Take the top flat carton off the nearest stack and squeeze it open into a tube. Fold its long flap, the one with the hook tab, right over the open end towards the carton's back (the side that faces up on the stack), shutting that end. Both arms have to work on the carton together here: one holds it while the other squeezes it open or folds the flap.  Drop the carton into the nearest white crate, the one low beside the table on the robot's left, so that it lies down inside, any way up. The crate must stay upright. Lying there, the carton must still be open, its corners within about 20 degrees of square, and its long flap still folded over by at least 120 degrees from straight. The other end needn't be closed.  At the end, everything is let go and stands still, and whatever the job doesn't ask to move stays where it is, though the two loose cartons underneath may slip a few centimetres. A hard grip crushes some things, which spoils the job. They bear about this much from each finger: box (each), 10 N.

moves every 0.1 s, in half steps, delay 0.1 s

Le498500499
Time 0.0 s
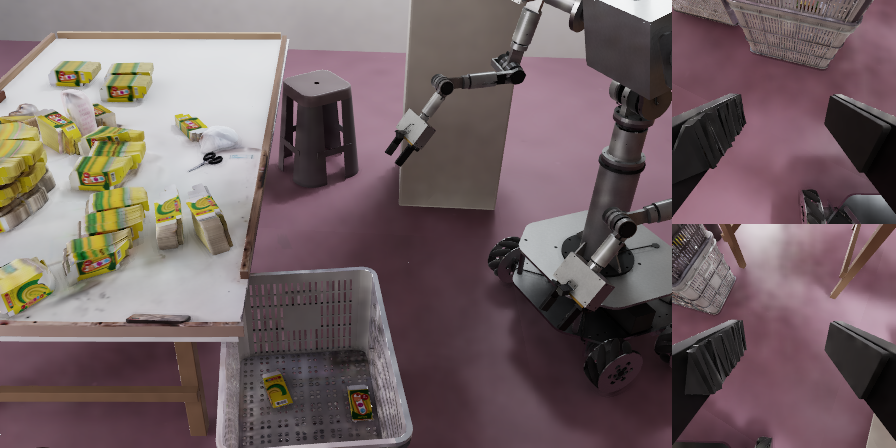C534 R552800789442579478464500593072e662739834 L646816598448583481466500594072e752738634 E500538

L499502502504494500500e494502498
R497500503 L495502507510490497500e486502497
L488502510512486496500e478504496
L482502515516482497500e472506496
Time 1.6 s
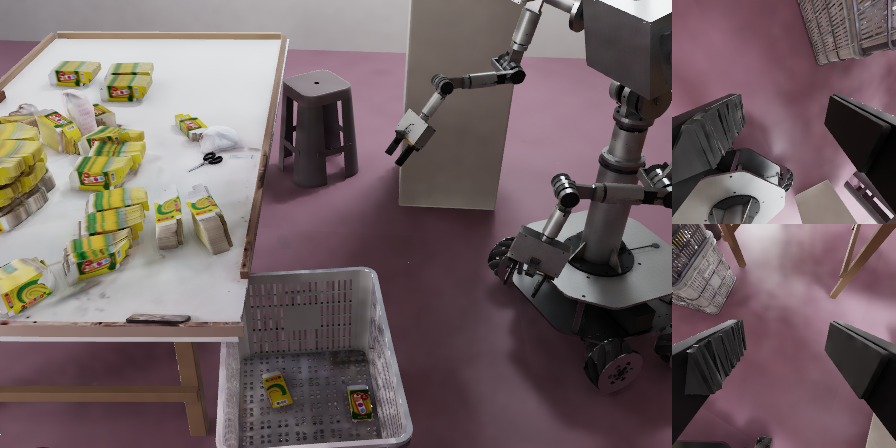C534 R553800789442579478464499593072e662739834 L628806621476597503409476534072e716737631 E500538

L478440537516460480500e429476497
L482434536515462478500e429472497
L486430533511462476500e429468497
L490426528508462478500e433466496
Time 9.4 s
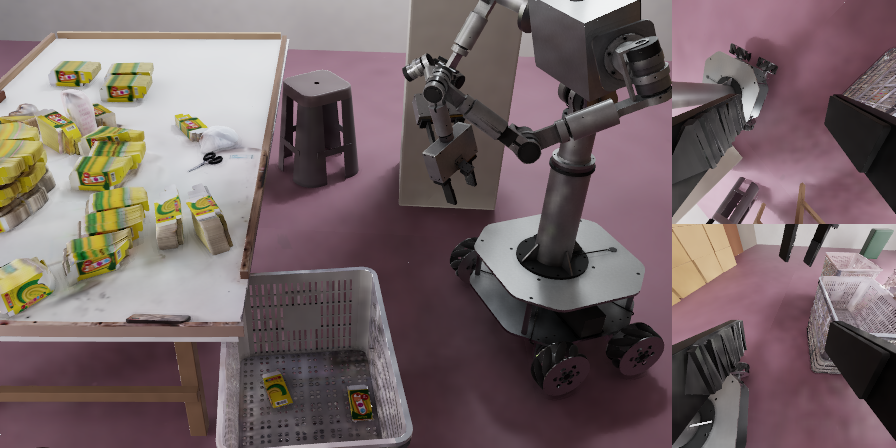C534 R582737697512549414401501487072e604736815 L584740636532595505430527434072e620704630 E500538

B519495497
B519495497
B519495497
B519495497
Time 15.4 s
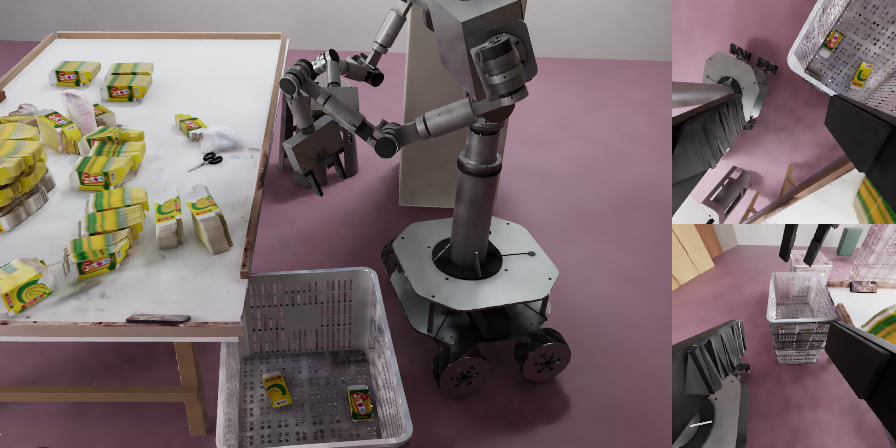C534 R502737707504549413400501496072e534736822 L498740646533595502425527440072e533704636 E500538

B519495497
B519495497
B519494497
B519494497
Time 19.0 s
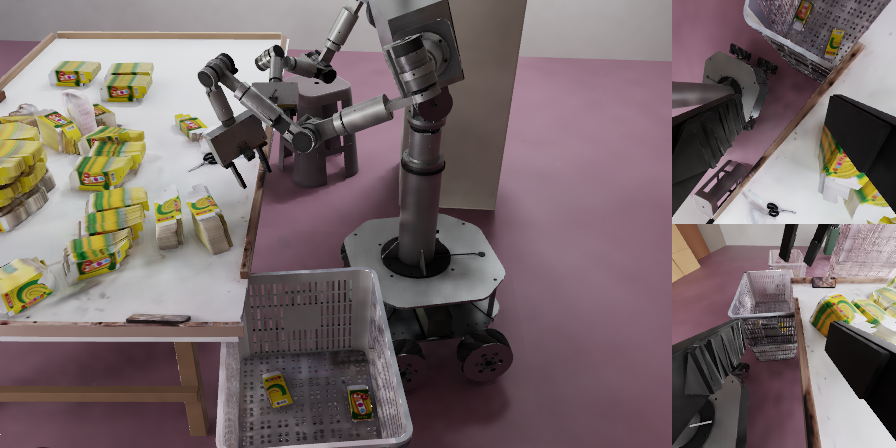C534 R454737716499549413400501501072e493736830 L447740655533595500421527444072e482704644 E500538

B519495497
B519495497
B519495497
B519494497
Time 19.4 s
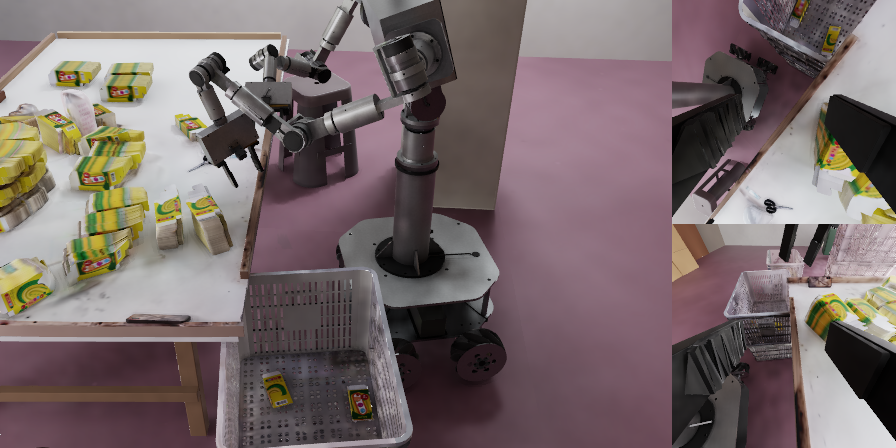C534 R449737717499549413400501502072e489736830 L441740656533595500421527445072e476704645 E500538

B519494497
B519494497
B519495497
B519495497
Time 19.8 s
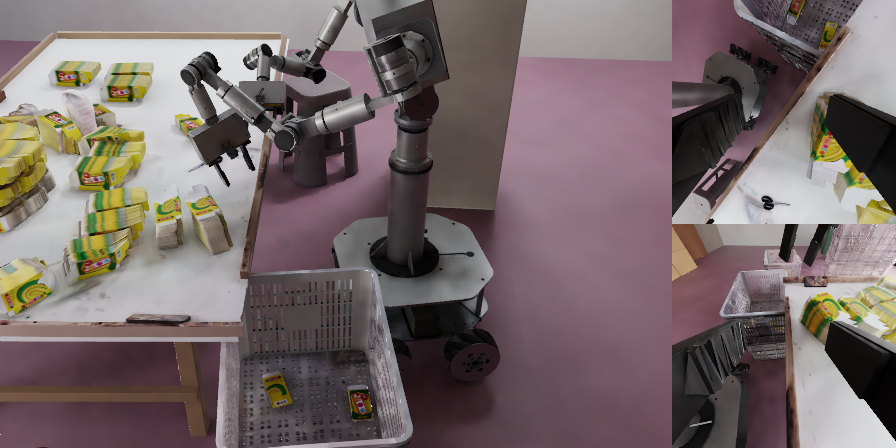C534 R444737718498549413400501502072e484736832 L436740658533595500421527445072e471704646 E500538

B519495497
B519495497
B519495497
B519495497
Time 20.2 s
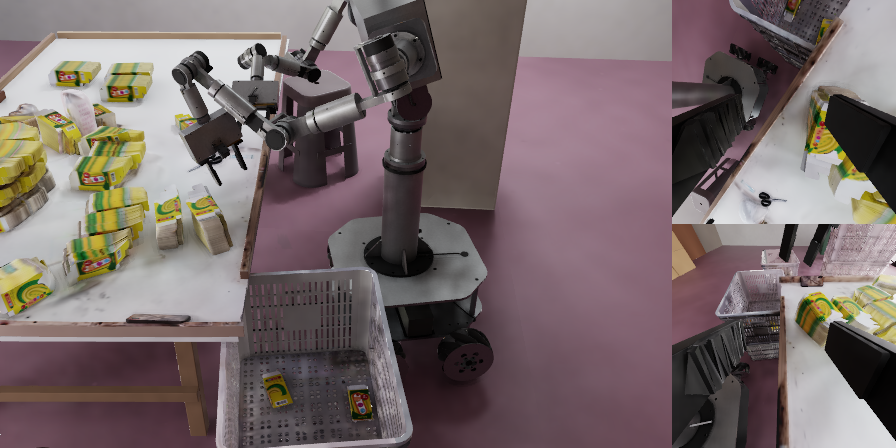C534 R439737719498549413400501503072e479736832 L430740659533595500420527446072e465704647 E500538

B519495497
B519494497
B519494497
B519494497
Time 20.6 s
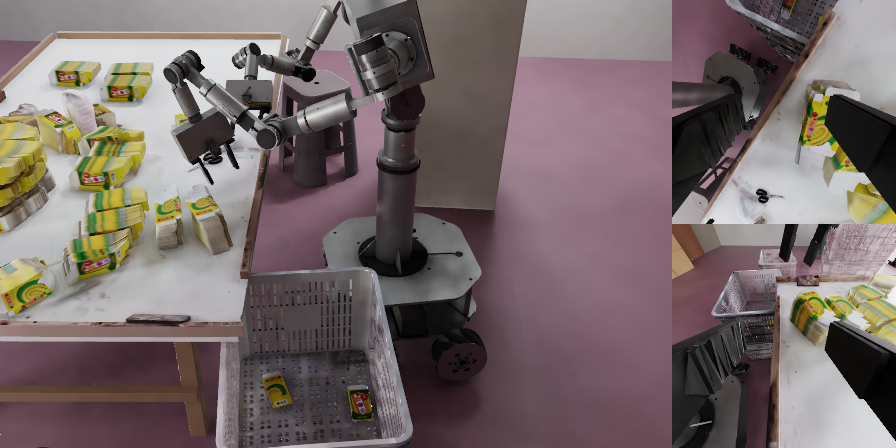C534 R434737720497549413400501503072e475736833 L425740660533595500420527446072e460704648 E500538

B519495497
B519495497
B519495497
B519495497
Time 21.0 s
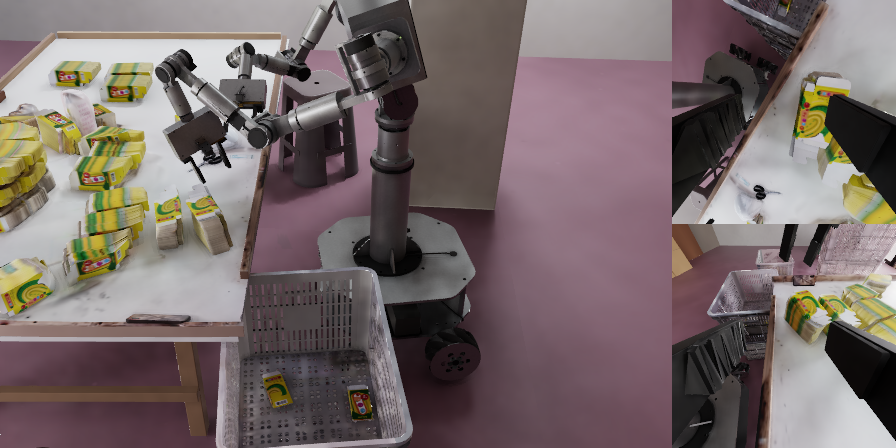C534 R428737722497549413400501504072e470736835 L419740661533595499420527447072e454704649 E500538

B519495497
B519495497
B519495496
B519495497
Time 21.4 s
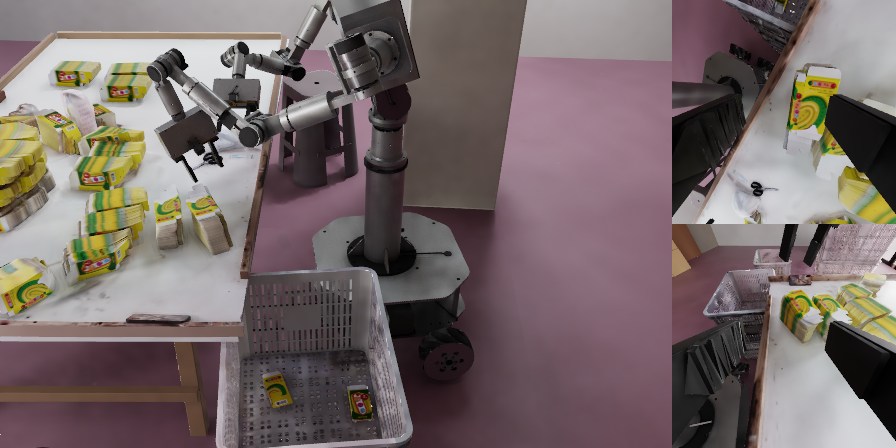C534 R423737723496549413400501505072e466736835 L414740663533595499420527447072e448704650 E500538

B514496498
B509497498
B505498499
hold
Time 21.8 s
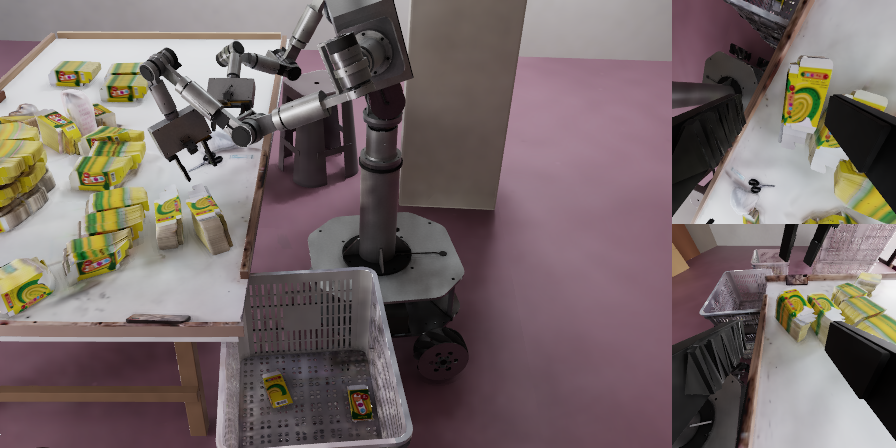C534 R419737724496549413400501505072e463736836 L409740664533595499419527448072e444704651 E500538

hold
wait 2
L493528505500502498500e502502500
L481592510500510498500e510514499
L479638503498516498500e518524498
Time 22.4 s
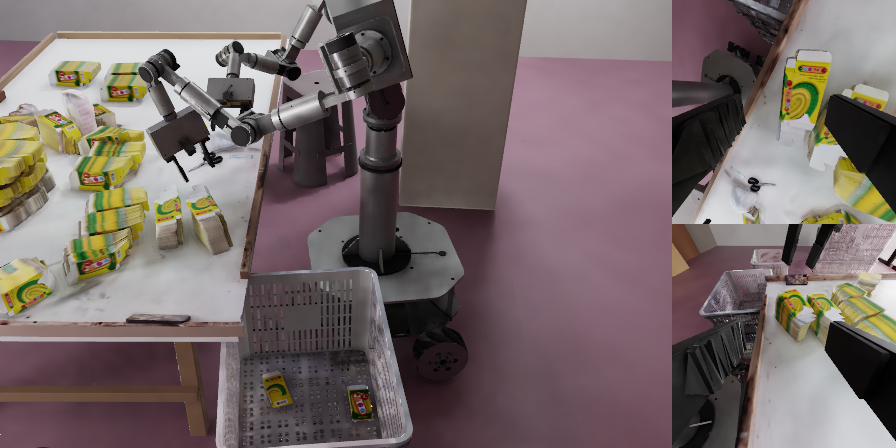C534 R419737724496549413400501505072e462736836 L407745665532595500418527450072e444705651 E500538

L491618495497514496500e516520498
L501554494498506498500e506508499
L500510496
hold
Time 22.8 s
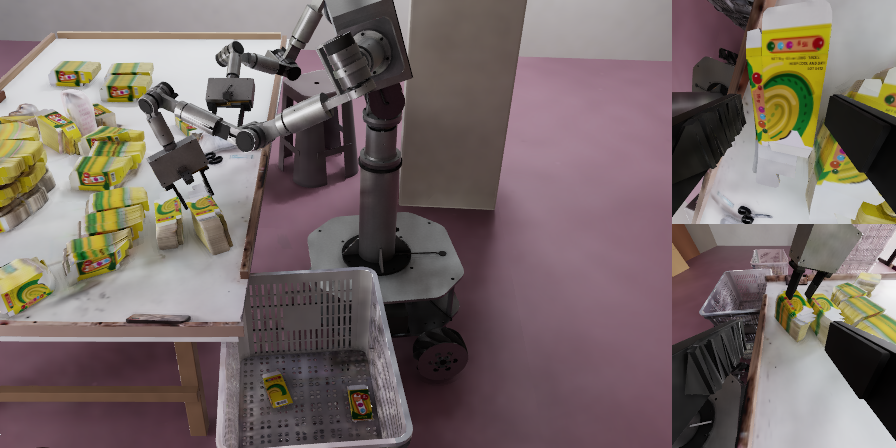C534 R419737724496549413400501505072e462736836 L405764664533594496415528455072e446708650 E500538

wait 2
L502504500
L504508502500500498500
L504508502
L504508502
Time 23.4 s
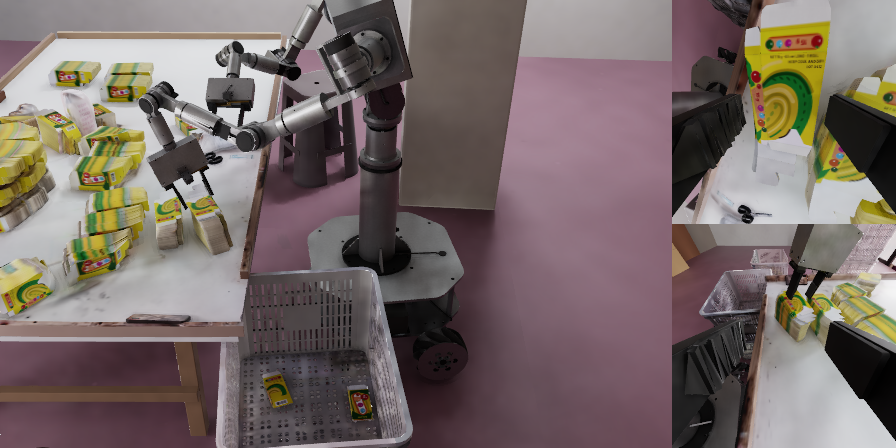C534 R419737724496549413400501505072e462736836 L405764664533594496415528455072e446708650 E500538

L504508500
L504508500
L502506500500500498500
L502506500
